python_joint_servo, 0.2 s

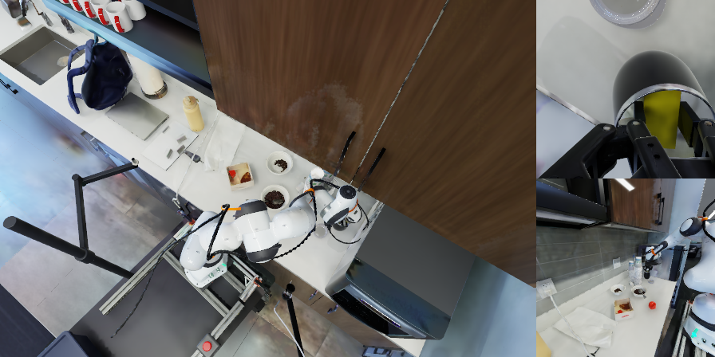R joints -65 35 39 -107 -34 137 33, 578 -331 100, 9 -8 -99, 67 74 0, 30. Camera -59 -449 1602, 32 32 -89, 71 -70 0
arm.servo_j([-1.133, 0.604, 0.677, -1.861, -0.587, 2.400, 0.573])
arm.gripper.move(0.030)

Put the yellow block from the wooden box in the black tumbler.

arm.servo_j([-1.114, 0.674, 0.681, -1.765, -0.565, 2.299, 0.533])
arm.gripper.move(0.000)
